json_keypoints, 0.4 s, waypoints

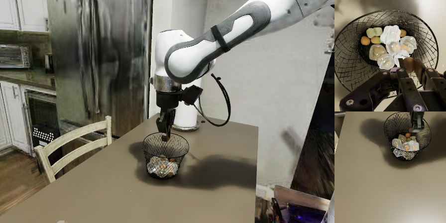R 541 -41 157, -1 -3 -100, -10 99 -3, 20. Camera 276 577 481, 37 -87 -33, -91 -41 6
{"arm": {"points": [541.4, -37.5, 277.0, 542.6, -61.2, 157.7, 538.5, -20.9, 156.5]}}

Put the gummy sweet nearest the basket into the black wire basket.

{"arm": {"points": [556.7, -76.7, 218.8, 558.1, -86.9, 98.8, 555.8, -67.0, 98.7]}}
